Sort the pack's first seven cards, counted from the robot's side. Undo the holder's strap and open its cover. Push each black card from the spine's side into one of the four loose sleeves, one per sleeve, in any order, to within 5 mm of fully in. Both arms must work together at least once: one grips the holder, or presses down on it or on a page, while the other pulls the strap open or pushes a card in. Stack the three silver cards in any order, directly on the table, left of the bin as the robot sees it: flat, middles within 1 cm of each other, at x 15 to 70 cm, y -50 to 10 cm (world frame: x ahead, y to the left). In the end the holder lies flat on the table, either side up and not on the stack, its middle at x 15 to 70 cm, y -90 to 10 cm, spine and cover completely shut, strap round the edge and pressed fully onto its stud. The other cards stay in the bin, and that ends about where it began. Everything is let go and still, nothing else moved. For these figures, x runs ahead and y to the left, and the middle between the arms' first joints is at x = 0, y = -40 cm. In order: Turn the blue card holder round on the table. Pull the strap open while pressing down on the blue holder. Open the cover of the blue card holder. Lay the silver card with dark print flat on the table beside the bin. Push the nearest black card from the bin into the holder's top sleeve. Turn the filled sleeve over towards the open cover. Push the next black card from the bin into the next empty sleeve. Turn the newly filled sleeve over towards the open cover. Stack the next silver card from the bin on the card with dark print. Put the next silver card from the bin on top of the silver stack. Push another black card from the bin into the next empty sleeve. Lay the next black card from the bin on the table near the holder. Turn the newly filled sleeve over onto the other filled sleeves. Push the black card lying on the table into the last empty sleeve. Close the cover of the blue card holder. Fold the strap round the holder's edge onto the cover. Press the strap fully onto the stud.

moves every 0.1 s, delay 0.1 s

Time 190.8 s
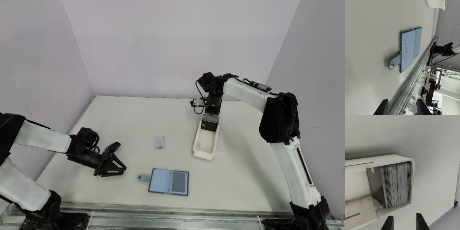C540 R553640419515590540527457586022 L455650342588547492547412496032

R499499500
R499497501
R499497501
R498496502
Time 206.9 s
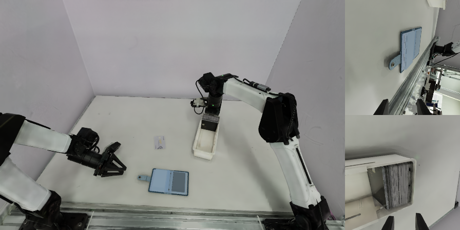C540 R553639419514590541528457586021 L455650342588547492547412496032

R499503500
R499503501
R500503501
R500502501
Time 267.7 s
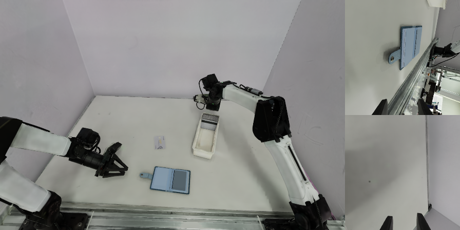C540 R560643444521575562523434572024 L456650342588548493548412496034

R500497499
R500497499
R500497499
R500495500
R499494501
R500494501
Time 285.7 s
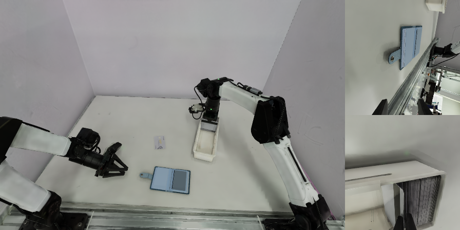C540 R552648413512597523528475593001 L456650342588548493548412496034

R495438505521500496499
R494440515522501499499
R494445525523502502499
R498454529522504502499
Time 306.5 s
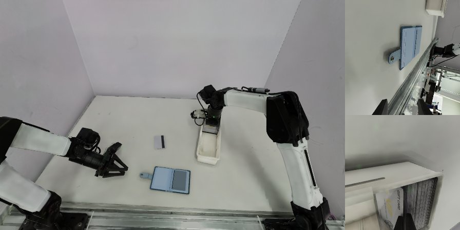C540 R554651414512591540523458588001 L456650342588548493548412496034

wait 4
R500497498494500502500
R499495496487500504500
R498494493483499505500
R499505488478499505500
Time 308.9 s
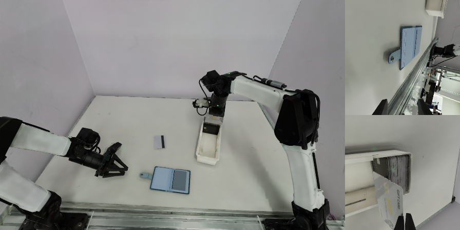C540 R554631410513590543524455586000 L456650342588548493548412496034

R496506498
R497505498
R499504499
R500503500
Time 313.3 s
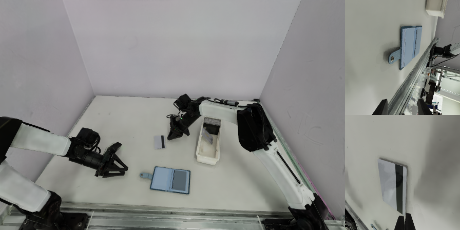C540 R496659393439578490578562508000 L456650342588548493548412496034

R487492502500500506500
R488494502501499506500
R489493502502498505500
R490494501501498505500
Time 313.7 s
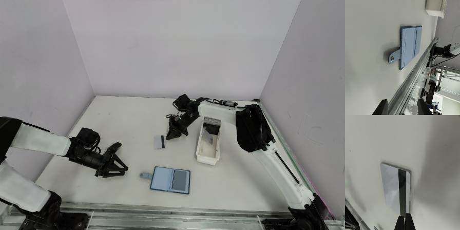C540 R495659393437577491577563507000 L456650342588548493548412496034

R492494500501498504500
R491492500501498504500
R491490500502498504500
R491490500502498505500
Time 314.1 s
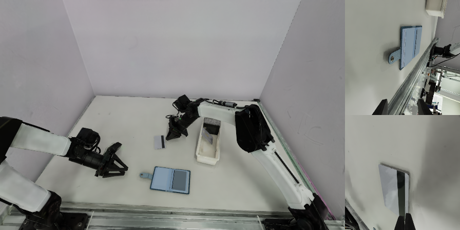C540 R495660393437577490577563507000 L456650342588548493548412496034

R492491501502498504500
R494492501501498504500
R496493501
R499496501
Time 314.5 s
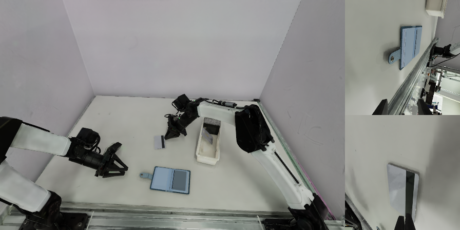C540 R493657393434575490574566509000 L456650342588548493548412496034

hold
R502503500
R502503500
R502503500
R502503500
R502503500
R502502500
R502502500
R502502500
R502501500
R501501500
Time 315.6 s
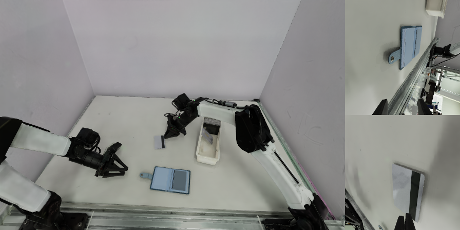C540 R493657393434575489574567509000 L456650342588548493548412496034

R501502500
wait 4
R501503500
R501506500
R501509500
R500511499
R500513500
R500514499
R500511500500501499514
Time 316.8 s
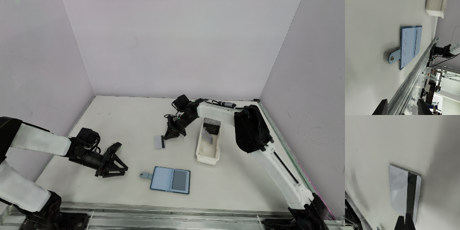C540 R493660393435575489574566509000 L456650342588548493548412496034

R500508500501501500512
R500505501501501500511
R501504501
hold
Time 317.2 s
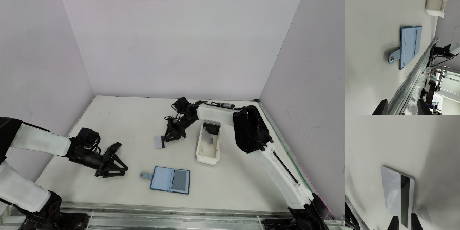C540 R493662392435575489574566509012 L456650342588548493548412496034

hold
R502497502
R504493502
R509486503501501500512
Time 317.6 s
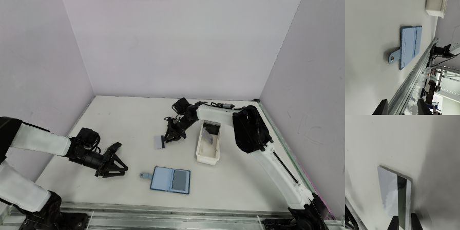C540 R493663392435575489575566509013 L456650342588548493548412496034

R513480503501500500512
R512457502502500500508
R514439501
R525437499506495496500
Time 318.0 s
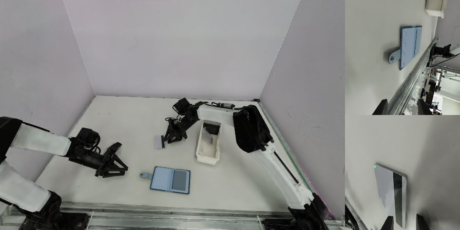C540 R496661391437576486576564507023 L456650342588548493548412496034

R535437501512490493500
R532449502513490494500
R540460501514488490500
R544467500515485488500
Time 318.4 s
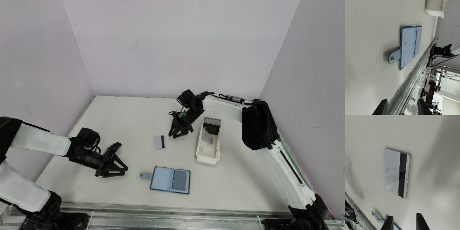C540 R504651391443582488579558520023 L456650342588548493548412496034

R536472498512487490500
R538470500514486489500
R540468501515484488500
R544467502517482485500
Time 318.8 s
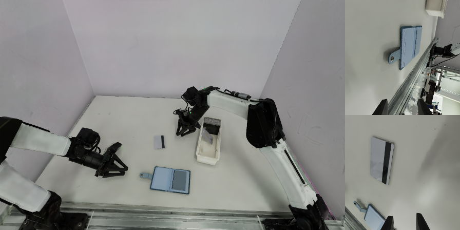C540 R513650391453587489581548534023 L456650342588548493548412496034

R547467503518481484500
R547466507519480483500
R546466509520480483500
R544468511519479483500
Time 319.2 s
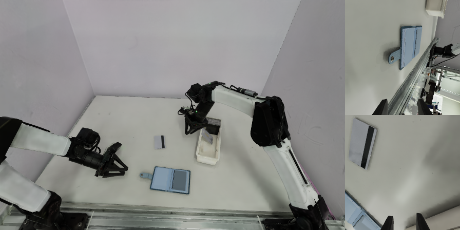C540 R525646392470595495578527556023 L456650342588548493548412496034

R543469513519479482500
R541471515519479482500
R540471519519480482500
R538469523520480482500
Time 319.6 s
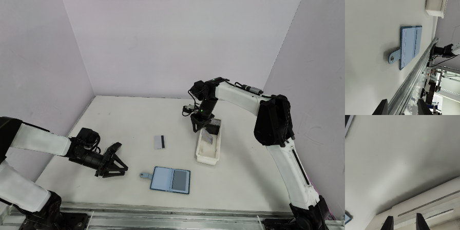C540 R534645396486599505568506573023 L456650342588548493548412496034

R537469526520480482500
R536470529520480482500
R534471532520480482500
R532474533520481483500
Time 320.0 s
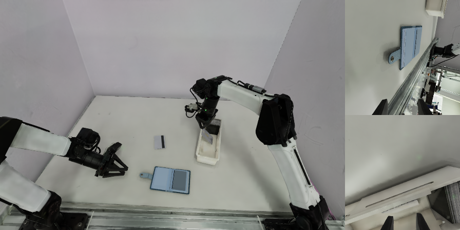C540 R541644401498599515554489583023 L456650342588548493548412496034

R530476530519483485500
R527479526517485487500
R521479518513490491500
R517479518512492493500
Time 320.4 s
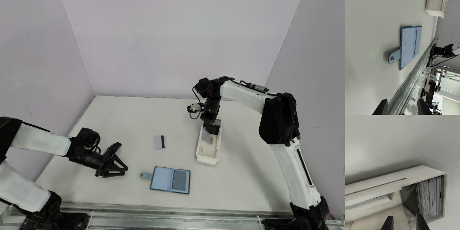C540 R548644408507596526538473588023 L456650342588548493548412496034

R515480516511493494500
R515481514510494494500
R515481513510495494500
R515480513510496495500
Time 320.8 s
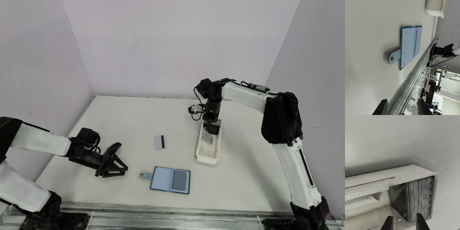C540 R550645411509594532531467589023 L456650342588548493548412496034

R515480512510496495500
R515479512509496495500
R512478511508497497500
R510477509507499498500
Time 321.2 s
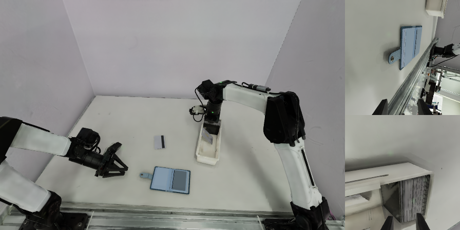C540 R552645413511593536524462589023 L456650342588548493548412496034

R508478506506500499500
R508478504506501499500
R508479503505501499500
R508479503505501499500
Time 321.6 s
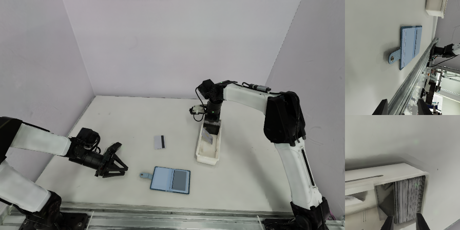C540 R552645413511592537524461589023 L456650342588548493548412496034

R507480503505501499500
R505486502503501499500
R503495501
R501504499
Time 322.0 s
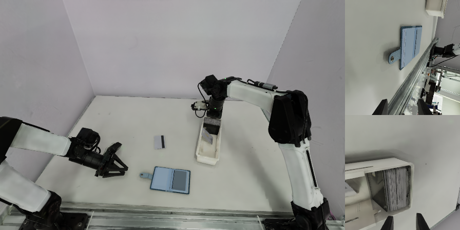C540 R554638414512590542524456586023 L456650342588548493548412496034

R500506499
R500506499
R500506499
R500506499
R499505499
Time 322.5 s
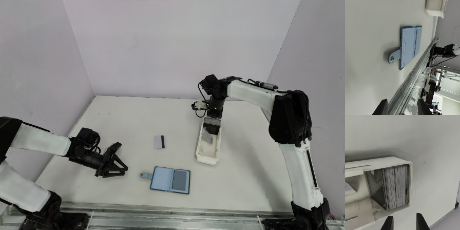C540 R554638414512590542524456587023 L456650342588548493548412496034

R499505500
R499505500
R499504501
R499504501
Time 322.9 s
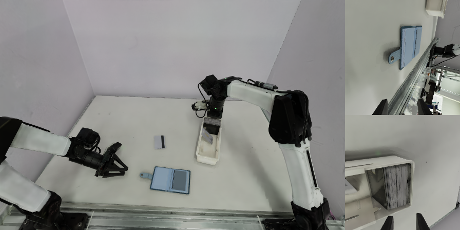C540 R554639414513590541524457587023 L456650342588548493548412496034

R499501501
R498499501
R498498501
R499498501
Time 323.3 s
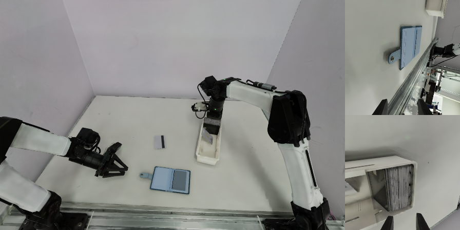C540 R554640414513590541524457587023 L456650342588548493548412496034

R499499501
hold
R495502492494499504507
R491505483488499507507
R488508475482498509512
R488512469478498510508
R492512473481500507505
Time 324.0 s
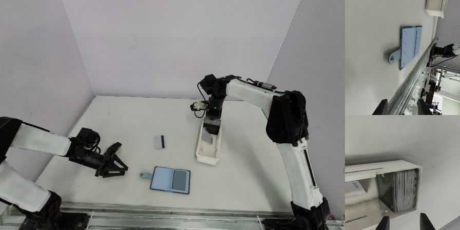C540 R551640411506594532524467591036 L456650342588548493548412496034

R493512471481500507507
R494510472482501507507
R493509473483501507505
R495507479487501506500
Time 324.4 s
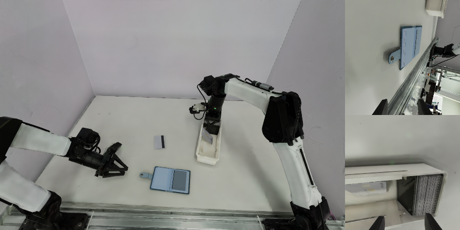C540 R549642405501598518524482595043 L456650342588548493548412496034

R495506481488501505507
R496506482489501505507
R496506483489501505505
R496506483488501505500
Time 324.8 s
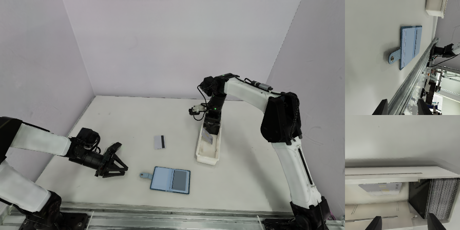C540 R548643402496599510524491597049 L456650342588548493548412496034

R496506483488501504500
R495505484489501504500
R497504485489521504500
R498503487490542504500
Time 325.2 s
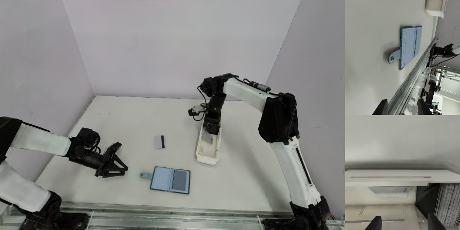C540 R547644400494600504526498597049 L456650342588548493548412496034

R499502490490560503507
R499502492490570503507
R500502493490575503508
R500502493490578502500
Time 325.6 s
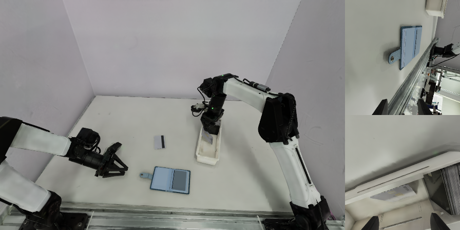C540 R546644399493600503573504568057 L456650342588548493548412496034

R500502493490579502506
R500502494490580502500
R500502494490580502506
R501502494490580502500
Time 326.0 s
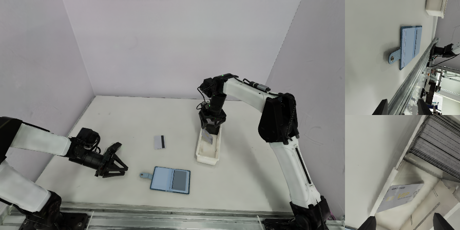C540 R547644398492600502600508495064 L456650342588548493548412496034

R501502494490580502506
R501502494490580501500
R501502494490580501506
R502502495490580501500
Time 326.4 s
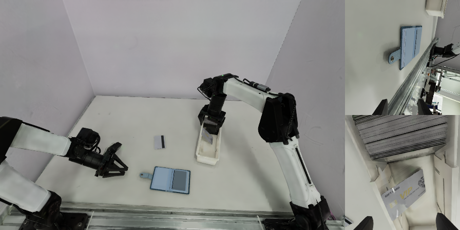C540 R546644398492600502577507437069 L456650342588548493548412496034

R502502495490580501506
R502502495490580501500
R502502495492560500500
R502502495494539500500
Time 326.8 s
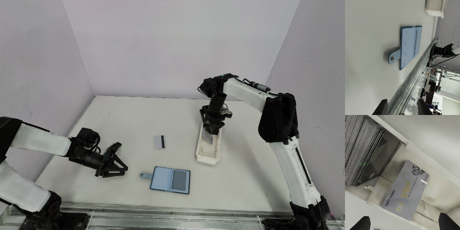C540 R546644398491600501515503401075 L456650342588548493548412496034

R502502495495521500500
R502502494496512500500
R502502494496507500500
R502502494497505500500
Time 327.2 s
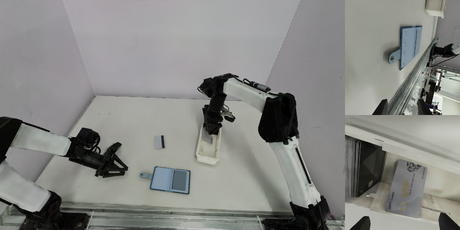C540 R546644398491600501503502400075 L456650342588548493548412496034

R502502494497503499500
R502502495497501499500
R502502495
R501502496
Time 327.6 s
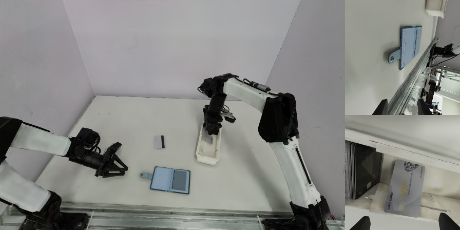C540 R547644397492600499500499400075 L456650342588548493548412496034

R501502499
hold
hold
hold
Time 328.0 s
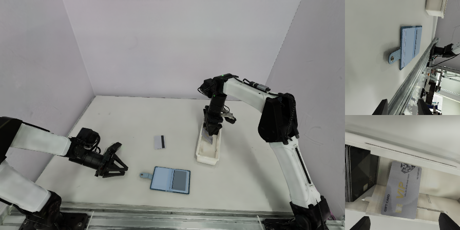C540 R547645396492600498500498400075 L456650342588548493548412496034

hold
R499498501
R499498501
R499498501
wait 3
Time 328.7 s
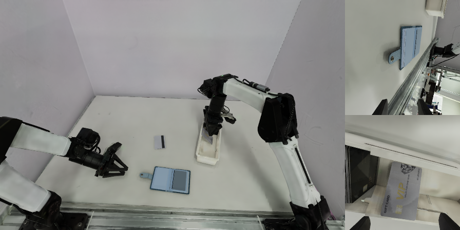C540 R547645396492600498501499400075 L456650342588548493548412496034

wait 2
R500508499
R501517498501498500500
R501517498
R501519498
R498512502503499502500
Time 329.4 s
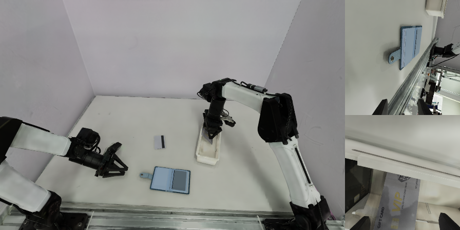C540 R547651395493600496502497400075 L456650342588548493548412496034

R498512503503500502500
R499508501
R499505502
R499505501
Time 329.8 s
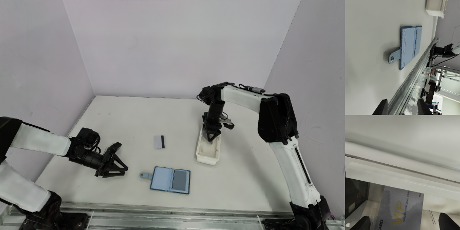C540 R547654396493600497502498400075 L456650342588548493548412496034

R500507500
R501508499
R500507499
R501508499
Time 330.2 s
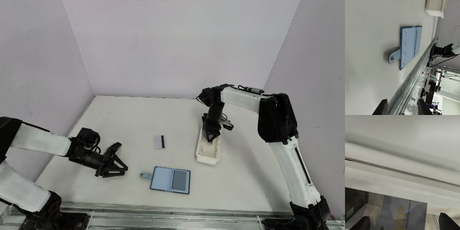C540 R547657396492600498502498400075 L456650342588548493548412496034

R500504499
R501503499
R501501498
R501501498
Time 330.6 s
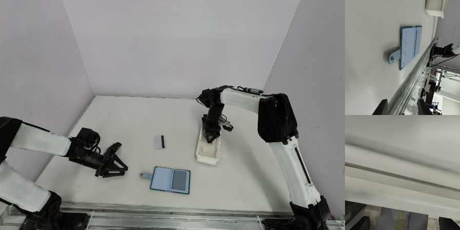C540 R547658396492600498502498400075 L456650342588548493548412496034

R501501498
R501500498
hold
R499496501
R498494502
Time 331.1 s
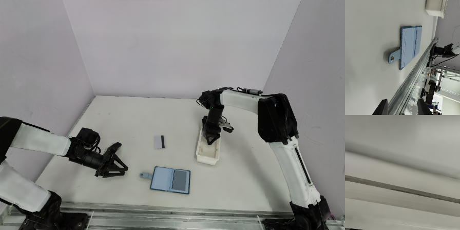C540 R548660395493600497502497400075 L456650342588548493548412496034

R498493502
R499493501
R499494500
R500497499
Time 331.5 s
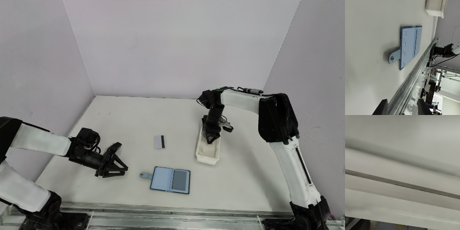C540 R547658396491600499502500400075 L456650342588548493548412496034

hold
R501503498
R501503498
R501502499
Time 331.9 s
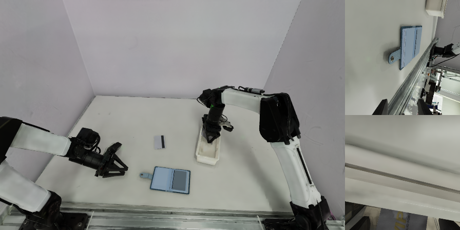C540 R547658396491600499502500400075 L456650342588548493548412496034

R501502499
R500502499
R500502499
R500502499
hold
R500502499
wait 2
R501502499499500499487
R501502499499500499487
R501501500499500499490
hold
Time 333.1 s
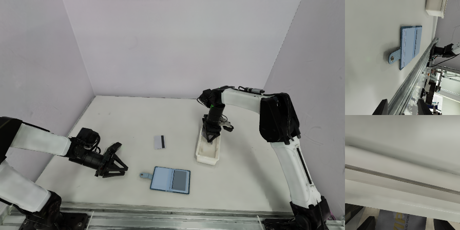C540 R547658395492600499502499400062 L456650342588548493548412496034

hold
R499501502
R498501502501500501493
R498502502501500501493
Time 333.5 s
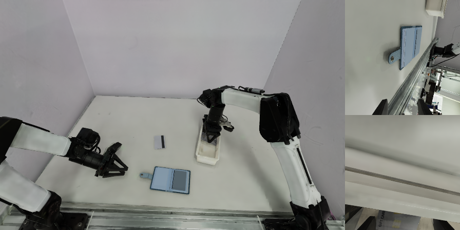C540 R547657395492600498502498400060 L456650342588548493548412496034

R499502502501500500495
R499502502
R499502502
R499502502
R500502502500500500494
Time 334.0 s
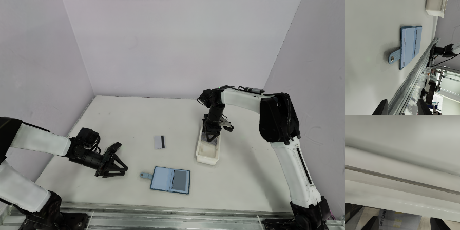C540 R547657396492600499502499400056 L456650342588548493548412496034

R500501501500500500494
hold
hold
R500498500
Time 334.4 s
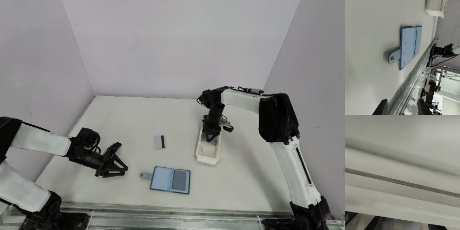C540 R547658396492600498502498400050 L456650342588548493548412496034

R500498501
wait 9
R500488499500500500515
R500477499500500500515
R500461499500500500515
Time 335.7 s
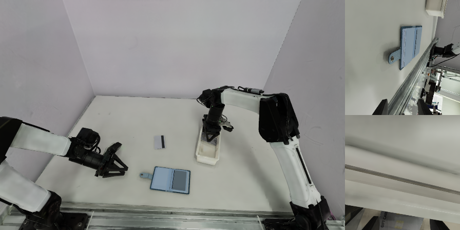C540 R547656397491600499502500400064 L456650342588548493548412496034

R502451497499500500506
R505463493500500505500
R507480489500500510500
R509496485501500515500
